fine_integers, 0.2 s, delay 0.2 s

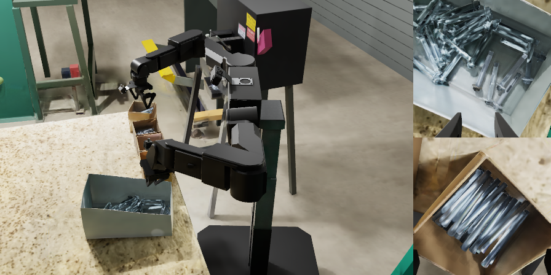R 545 -279 140, 2 1 -100, 62 -79 0, 100. L 421 346 192, 31 -17 -94, -85 -49 -19, 25. Base. Camera 207 1555 1203, 2 -83 -56, -100 -3 0
54486,-27888,13995,-29642,-10288,-354,9962,42093,34619,19235,-26458,15749,-5572,2493,0,0,0

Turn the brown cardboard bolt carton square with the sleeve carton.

54228,-28274,11199,-29707,-10275,-199,9940,42101,34613,19248,-26443,15746,-5591,2618,0,0,0
